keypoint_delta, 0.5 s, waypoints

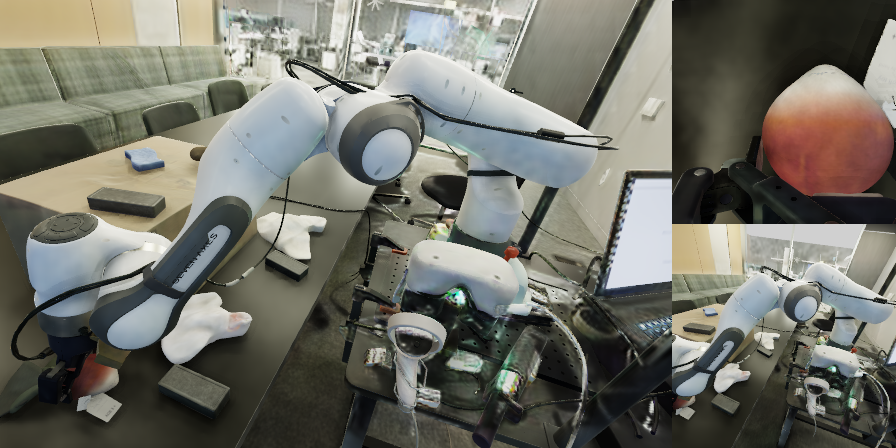R -378 612 361, -18 98 0, -2 0 -100, 88. Camera 644, 8 52 85, 99 -14 0

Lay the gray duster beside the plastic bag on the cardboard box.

R529438499512502505500501497
